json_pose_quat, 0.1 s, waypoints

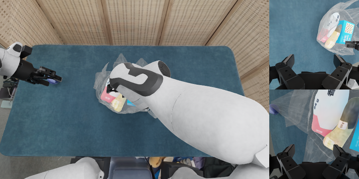R 385 136 141, -4 60 -80, 3 -80 -60, 84. L 378 403 247, 5 -50 -86, 9 -86 50, 85. Camera 137 26 861, 36 2 -93, 9 -100 1
{"right": {"position": [0.385, 0.136, 0.141], "rotation": [0.315, -0.949, -0.019, 0.017], "gripper": 0.084}, "left": {"position": [0.378, 0.403, 0.247], "rotation": [0.260, 0.964, 0.048, 0.014], "gripper": 0.085}}

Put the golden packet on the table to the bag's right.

{"right": {"position": [0.382, 0.143, 0.138], "rotation": [0.263, -0.965, 0.003, 0.012], "gripper": 0.080}, "left": {"rotation": [0.259, 0.965, 0.046, 0.011]}}
